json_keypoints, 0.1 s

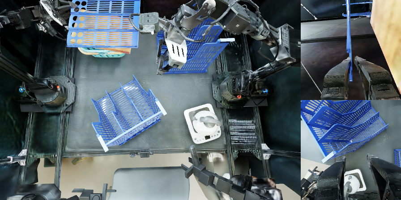R -16 -60 385, -29 45 -84, 94 -1 -34, 37. L 344 291 247, 9 -100 3, 4 -3 -100, 2. Camera -231 -23 862, 22 -1 -98, -3 -100 1
{"right": {"points": [18.8, -113.7, 486.1, -43.3, -59.4, 394.4, 10.6, -60.3, 375.2]}, "left": {"points": [332.9, 410.4, 243.2, 344.0, 290.7, 236.0, 343.2, 291.3, 257.8]}}

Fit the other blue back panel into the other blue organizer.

{"right": {"points": [87.1, -141.7, 490.7, 32.8, -60.0, 415.8, 81.1, -75.1, 386.9]}, "left": {"points": [312.5, 378.1, 257.6, 324.7, 258.3, 259.3, 324.3, 260.3, 279.2]}}
